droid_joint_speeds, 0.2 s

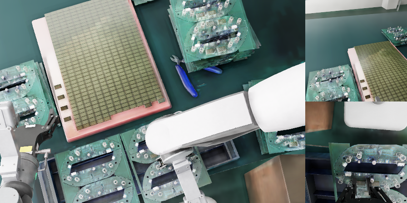R joints 98 21 -128 -107 -7 -9 59, 302 -78 58, 0 -9 -100, -6 99 -9, 19. L joints 7 18 3 -125 -24 60 8, 468 209 171, 81 -13 -58, -16 -99 0, 70. Camera 172 19 992, 30 -9 -95, -28 -96 0

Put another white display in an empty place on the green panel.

[0.05, 0.00, 0.03, 0.00, 0.06, -0.04, 0.04, 0.55, 0.00, 0.00, 0.00, 0.00, 0.00, 0.00, 0.00, 0.00]
